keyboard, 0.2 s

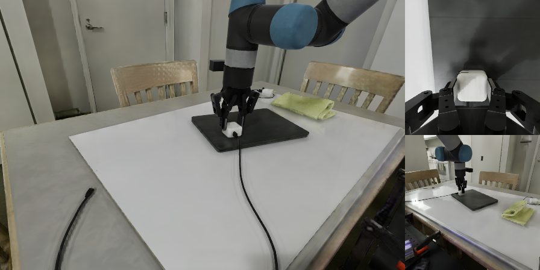R 95 250 565, 0 100 1, 92 0 39, 42. Camera 307, 2 46 89, 100 -5 0

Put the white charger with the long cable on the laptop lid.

> x34
